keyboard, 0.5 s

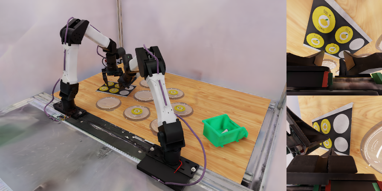R -132 578 1143, -24 70 67, 74 59 -34, 0. L -182 582 1187, 0 99 16, 97 -3 23, 74. Camera 621, 0 49 87, 100 0 0

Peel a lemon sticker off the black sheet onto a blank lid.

R> a3 f16 s5 k1 l1 L> a5 f16 s5 k2 j2
